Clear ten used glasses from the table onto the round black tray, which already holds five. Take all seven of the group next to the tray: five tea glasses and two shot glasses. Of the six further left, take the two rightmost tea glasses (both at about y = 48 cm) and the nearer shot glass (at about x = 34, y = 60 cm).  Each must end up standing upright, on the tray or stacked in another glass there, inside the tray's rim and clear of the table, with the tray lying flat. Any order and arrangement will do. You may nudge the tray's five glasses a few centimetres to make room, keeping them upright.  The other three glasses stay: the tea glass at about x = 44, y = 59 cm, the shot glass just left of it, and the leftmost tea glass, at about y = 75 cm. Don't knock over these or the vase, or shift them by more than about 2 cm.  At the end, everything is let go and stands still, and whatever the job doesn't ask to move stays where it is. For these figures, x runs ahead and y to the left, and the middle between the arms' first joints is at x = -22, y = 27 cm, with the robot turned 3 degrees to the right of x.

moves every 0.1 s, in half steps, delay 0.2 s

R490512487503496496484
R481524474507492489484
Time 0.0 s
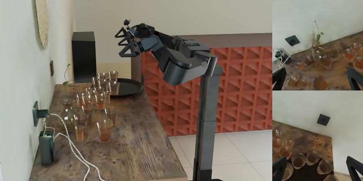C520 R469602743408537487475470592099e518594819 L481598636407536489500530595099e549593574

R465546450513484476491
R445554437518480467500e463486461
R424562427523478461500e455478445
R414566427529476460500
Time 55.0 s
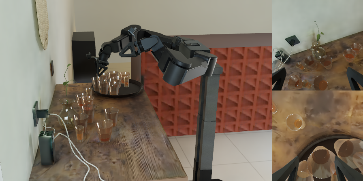C520 R435653721466594494477498597059e495592785 L481598636407536489500530595099e549593574

R457530451498520500500
R470530474498516500500
R483520492498510500500
R490516497498506500500
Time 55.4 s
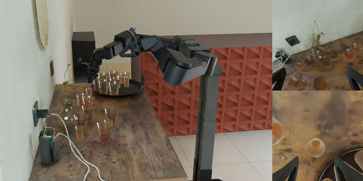C520 R427660708466594498490499599059e488598767 L481598636407536489500530595099e549593574

R496504497
R499496494
R499492494
R499492494
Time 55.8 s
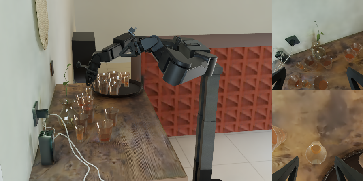C520 R426663708466594498493499600059e488600765 L481598636407536489500530595099e549593574

R499492494
R499494494
R499496496
R500496498
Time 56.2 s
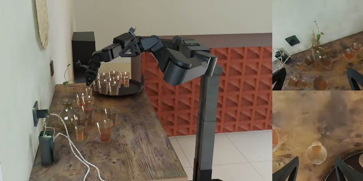C520 R426662708466594498493500600059e488600765 L481598636407536489500530595099e549593574

hold
hold
R498512502
R496528502
R501538504
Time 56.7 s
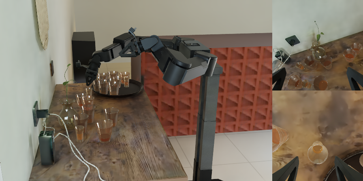C520 R426662707465594498493500600059e487601765 L481598636407536489500530595099e549593574

R502540504
R501528504
R498520502
R498516502
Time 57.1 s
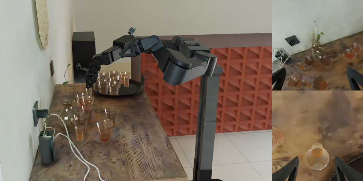C520 R426668708465594498493500600059e487604765 L481598636407536489500530595099e549593574

R500518502
R500518502
R500520502
R500518502
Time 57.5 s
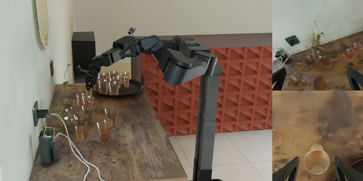C520 R426670708465594498493500600059e487606765 L481598636407536489500530595099e549593574

R500512500
R500506500
hold
hold
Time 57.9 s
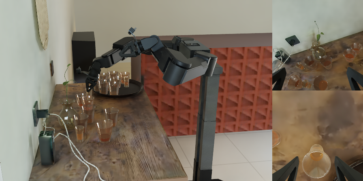C520 R426672708465594498493500600059e487607764 L481598636407536489500530595099e549593574

R500504500
R500504500
R500504500
hold
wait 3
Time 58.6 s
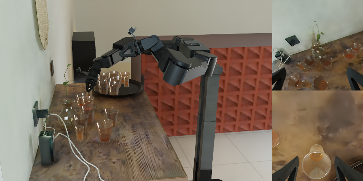C520 R426672708466594498493500600059e487607764 L481598636407536489500530595099e549593574

R500500500500500500477
R500500500500500500477
R500500500500500500487
R500500500500500500493
R500500500500500500493
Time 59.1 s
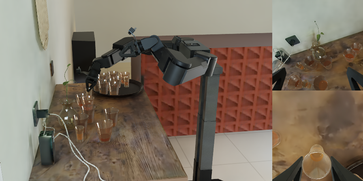C520 R426672708466594498493500600044e487606764 L481598636407536489500530595099e549593574

R500500500500500500493
R502480502
R504458503
R514422512
R520386518
R545372536499494504490
R573382553500490500490
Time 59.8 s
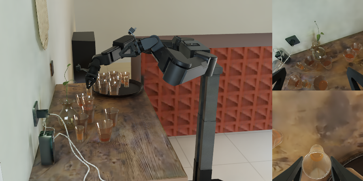C520 R426661710466594499496500600044e489600768 L481598636407536489500530595099e549593574

R598410574500488498490
R609428581502488500490
R627460590501488496490
R631476594502486498490
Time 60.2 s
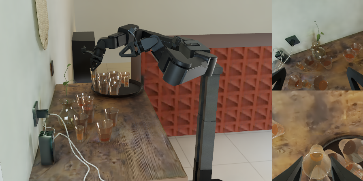C520 R437640724464593498497501600044e497587784 L481598636407536489500530595099e549593574

R636496597504486498490
R638504599504488498490
R640512597503488496490
R638514597503488496490
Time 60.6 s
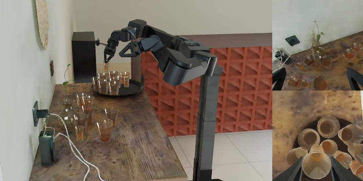C520 R456635745463593498496501600044e511584807 L481598636407536489500530595099e549593574

R636520599503488496490
R636524597504488498490
R622534587502492500490
R612544572502492498490
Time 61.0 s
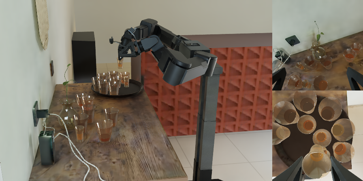C520 R476637766465594498495501600044e532587826 L481598636407536489500530595099e549593574

R584554540503490496490
R560556514502490498490
R541548493502490498490
R541544489501490494490
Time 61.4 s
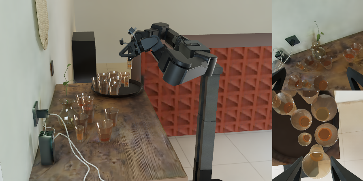C520 R487643778463593498495500600044e548594837 L481598636407536489500530595099e549593574

R537528489499492494490
R537518489499492494490e512496502
R535512487499492496490e510494503
R531506488500492498490
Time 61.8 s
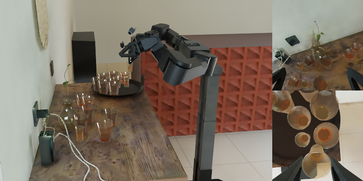C520 R488648778465594498494500600044e549595837 L481598636407536489500530595099e549593574

R530508484500492498490
R532508484500492498490
R525506489500494498490
R516504496
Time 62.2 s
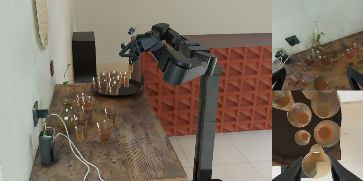C520 R490649777465594498492500600044e549594837 L481598636407536489500530595099e549593574

R508502499
R504502498
hold
hold
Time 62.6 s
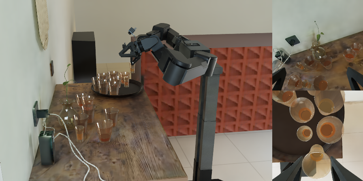C520 R491649776466594497491500600044e550594838 L481598636407536489500530595099e549593574

hold
R500522500
R502546500
R508568501
R510570501501500494490
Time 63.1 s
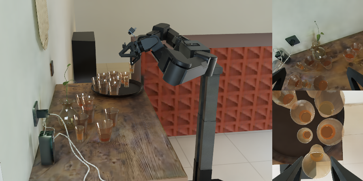C520 R490652776462593497491500600044e549595837 L481598636407536489500530595099e549593574

R508552501
R508542501
R504538499
R506536499
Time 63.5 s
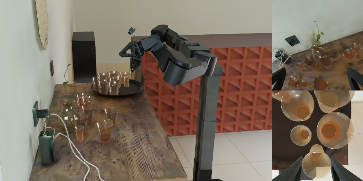C520 R491662776463593497491500600044e547597837 L481598636407536489500530595099e549593574

R504530499
R500522500
R500520500
R498520502
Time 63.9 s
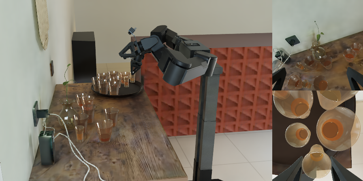C520 R492667777464593497491500600044e545599837 L481598636407536489500530595099e549593574

R498522502e492516499
R496522502e492516499
R488510502
R488502504
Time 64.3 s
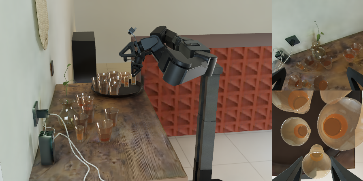C520 R494671776467594496490501600044e545600837 L481598636407536489500530595099e549593574

R486500504
R486500504
R486500504
R486500504
R487500506
R487500506
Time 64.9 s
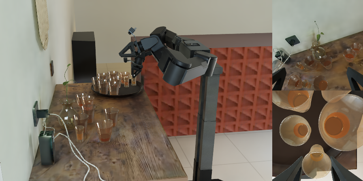C520 R494671776467594496490501600044e544601837 L481598636407536489500530595099e549593574

R489500506
R488500504500502502514 L486514498501504496494
R490500503500500502508 L473528497501506494494
R493480505502502500505 L450554484506508485500
R493462507 L435574478507514477500e516540484
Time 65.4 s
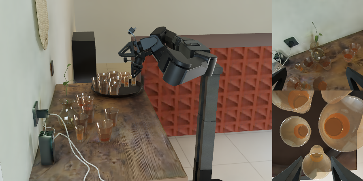C520 R493671776466594496490501599053e544601837 L478599637407536492504531595093e549595574

R484424502499500508500 L416584462509514475500e516544484
R486400502497498510500 L406590456508516471500
R476378515496494519540 L397604455512516468500
R468372532493494525540 L397604453510514468500
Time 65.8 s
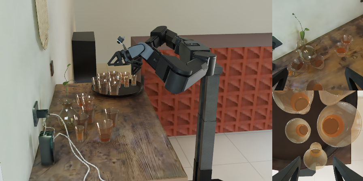C520 R492660776467594497490499599052e548599838 L464616638416553512529525592093e549602572

R453374557491498527534 L400604459510514468500
R433376575493502527515 L399608471510518468500
R423382589491506525506 L416612477506516471500
R421386593489504526500 L430606471505510473500
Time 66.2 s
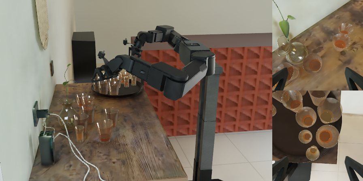C520 R487637781454588490477499597097e559599841 L447635634433567530550512586093e544608574

R429404592489506522500 L457582477505506479500
R439418587488508518500 L470564484504502485500
R454442568492508513500 L487546494503504492500
R465454557491508509500 L492536499501502494500
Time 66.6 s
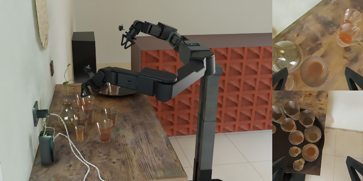C520 R474619793442580486472497596098e564601842 L438651630445575537558502581093e536612579

R477468539493506505500 L496522502
R482474533492506503500 L499512506
R491482521494504503500 L499510506
R494486517494504501500 L499508508
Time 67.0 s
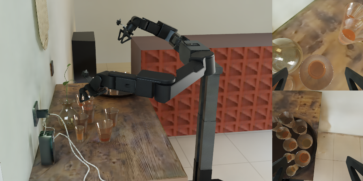C520 R470614799438577485474498597098e565601842 L437654629446575538559501581093e534613580

R496488513 L499508506
R494490513496504501500 L499510508
R496490513496504501500 L499508506
R495490511 L500506502
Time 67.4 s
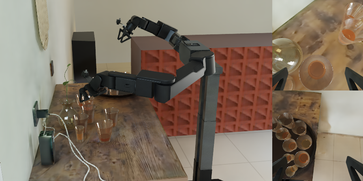C520 R469613800438577485474498597098e565601842 L437654630447576538559501581093e534613580

R497492506
R499496504
hold
hold
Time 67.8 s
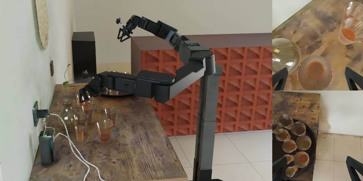C520 R469612801438577485476499597098e565601842 L437655630447576538559500581093e534613580

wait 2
L498516496
L493532493
L495530495
L498528496
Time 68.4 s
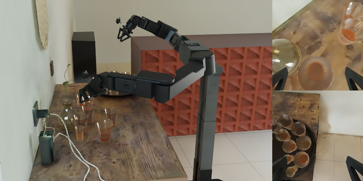C520 R469612801438577485476500597098e565601842 L437657630447575539559499581093e533614580

L498520500
L500524500
L500524500
L498514500
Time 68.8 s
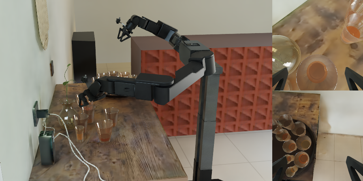C520 R469612801438577485476500597098e565601842 L437662629447576539559499581093e533616581

L498512500
L498512500
L500518500
L500518502
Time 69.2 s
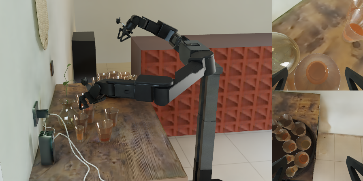C520 R469612801438577485476500597098e565601842 L436665629447576539559499581093e533617581

L500510502
L498504502
hold
hold
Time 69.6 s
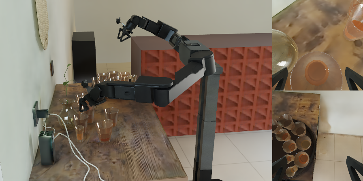C520 R469612801438577485476500597098e565601842 L437667629448576539559499581093e533618581

hold
hold
L498498500498500502476
L500498500498500500476
L502498502500500500488
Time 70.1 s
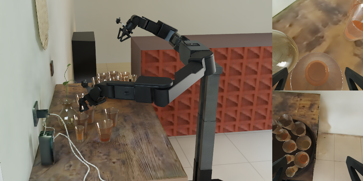C520 R469612801438577485476500597098e565601842 L436667629447576538559500581082e532618581

L500498502500500500493
L500498502500500500493
L500498502500500500493
L504478501
L506458501
L519428522500504502490
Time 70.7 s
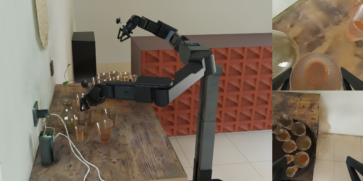C520 R469612801438577485476500597098e565601842 L436667629448576538558500581077e532617581

L525396539503508506490
L542388573503514508490
L550400592501514508490
L564430619503520506490
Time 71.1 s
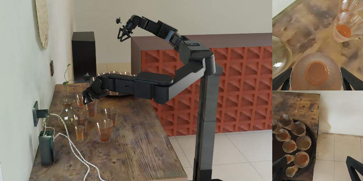C520 R469612801438577485476500597098e565601842 L441655637450577539561499579077e532614581

L566444633503524506490
L567456643501524504490
L567460655502526504490
L569464654503526506490
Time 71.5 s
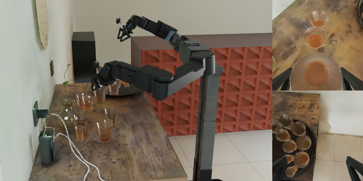C520 R469612801438577485476500597098e565601842 L452647658454578543568499573077e530611584

L565468645503524506490
L567466643501524504490
L567468641501522504490
L567468643503524506490
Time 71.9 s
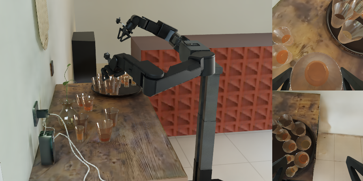C520 R469612801438577485476500597098e565601842 L464643686460577549577499564077e519610595

L569474640501524504490
L566474637500522502490
L566472637501522504490
L564476635502520502490
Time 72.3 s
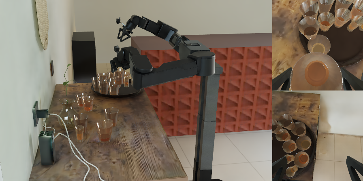C520 R469612801438577485476500597098e565601842 L475639714466577555585499553077e508608612

L564482633500520502490
L560488633500520502490
L551492630500518502490
L541508614500512500490
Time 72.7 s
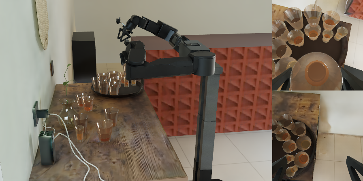C520 R469612801438577485476500597098e565601842 L490636741475576559592499540077e500605635

L533518599500510502490
L514532561
L502542532500502500490
L493540507
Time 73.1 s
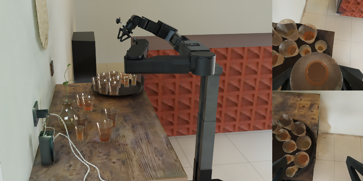C520 R469612801438577485476500597098e565601842 L499639761479576561595501531077e497605653

L490532499
L492512499
L492504499
L492500499
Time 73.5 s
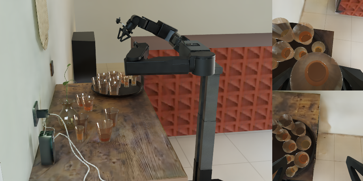C520 R469612801438577485476500597098e565601842 L498646762480577561595500531077e497608657

L492498499
L492498499
L492498499
L494500499
L496500499
L496500499
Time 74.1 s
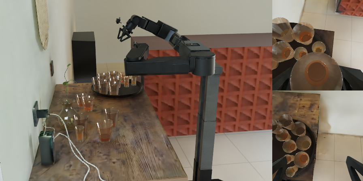C520 R469612801438577485476500597098e565601842 L498646762480577561595500531077e497609657

L496498497
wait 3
L500520502
L498540502
L502564500
L500566500
L500544498
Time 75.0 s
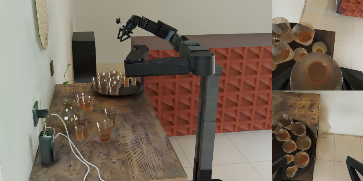C520 R469612801438577485476500597098e565601842 L498652763479576562595501531077e497612657

L498534498
L498530498
L500534498
L499528496
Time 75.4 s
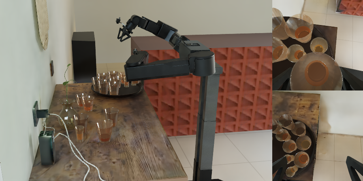C520 R469612801438577485476500597098e565601842 L498659763480576562595500531077e497617658

L498520496
L496516497
L496520497
L496520497
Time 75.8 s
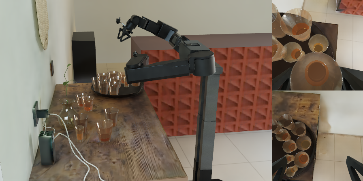C520 R469612801438577485476500597098e565601842 L498663763480576562595500531077e497619658

L495514495
L498512496
L496514497
L495512495
